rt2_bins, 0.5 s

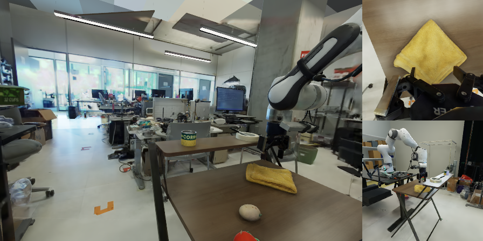R 678 -98 87, 0 0 -100, 13 99 0, 89. Camera 292 517 329, 90 -40 -16, -40 -91 6

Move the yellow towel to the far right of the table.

0 132 127 96 128 128 129 0
